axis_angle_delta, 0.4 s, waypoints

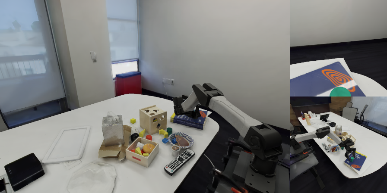R 406 -445 82, -31 -94 -15, -95 31 2, 70. Camera 42 539 602, 61 -71 -36, -76 -65 -2

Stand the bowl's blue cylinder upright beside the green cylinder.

position: 0.7 0.6 2.4; rotation: -0.59 -0.77 -0.23 2.5; gripper: 6.8
